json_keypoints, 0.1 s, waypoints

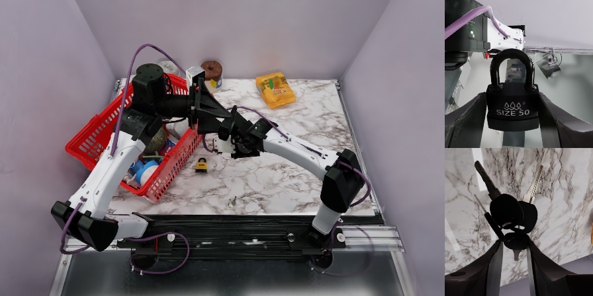R 300 -74 134, 36 7 -93, 93 10 37, 25. L 205 29 448, 0 -100 -7, 1 -7 100, 53. Camera -147 38 932, 49 -1 -87, 0 -100 1
{"right": {"points": [256.8, -82.3, 245.6, 279.1, -76.5, 125.7, 321.0, -72.2, 142.2]}, "left": {"points": [204.5, 148.3, 456.2, 205.3, 26.0, 484.2, 204.9, 31.1, 411.5]}}

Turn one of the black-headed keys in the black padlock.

{"right": {"points": [189.3, -68.0, 255.7, 248.5, -47.7, 152.8, 264.4, -44.3, 164.6]}, "left": {"points": [204.9, 148.3, 458.0, 204.9, 27.5, 464.8, 204.7, 29.9, 433.0]}}
